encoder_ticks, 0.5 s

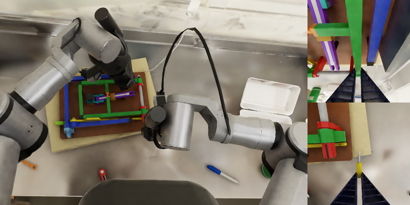R joints -70 -53 67 -121 -67 86 -14, 309 -119 68, 15 2 -99, 12 -99 0, 10. L joints -76 23 -44 -53 75 78 -47, 491 -26 94, 5 -35 -94, 99 15 -1, 12. Camera 142 10 878, 32 -13 -94, 1 -99 14
1255,1446,2808,672,1283,3026,1891,10,1182,2311,1549,1443,2901,2934,1513,12

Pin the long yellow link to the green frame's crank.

1245,1495,2822,685,1300,3038,1915,0,1182,2311,1549,1443,2901,2934,1513,0
